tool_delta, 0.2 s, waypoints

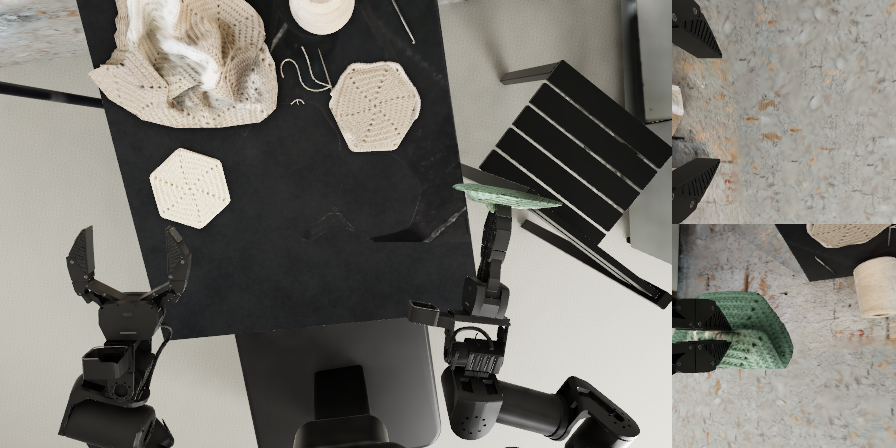R 302 931 -165, 16 9 98, 1 -100 9, 10. L -269 796 -144, 1 1 100, 100 3 -1, 108. Camera 1194, 3 98 -19, 100 -3 0

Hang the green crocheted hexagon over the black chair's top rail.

R473500499500493500490 L500500500500500500500
